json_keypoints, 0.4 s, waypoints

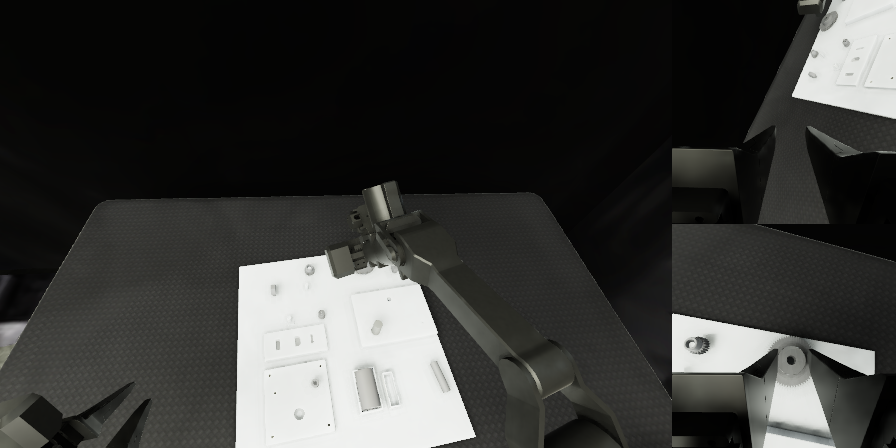R 579 -75 64, 53 15 -83, 29 -96 1, 27. L 303 247 187, 87 -20 -45, -49 -42 -76, 27. Camera 232 25 602, 61 -6 -79, -7 -100 3
{"right": {"points": [515.4, -93.1, 164.0, 572.2, -52.1, 63.8, 585.7, -97.1, 64.0]}, "left": {"points": [198.1, 270.9, 240.4, 291.2, 237.1, 168.9, 314.0, 256.9, 204.4]}}

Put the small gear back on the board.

{"right": {"points": [495.8, 7.9, 155.4, 552.7, 63.7, 62.6, 574.6, 21.3, 62.7]}, "left": {"points": [198.3, 271.2, 240.4, 291.5, 237.3, 168.9, 314.2, 257.1, 204.2]}}
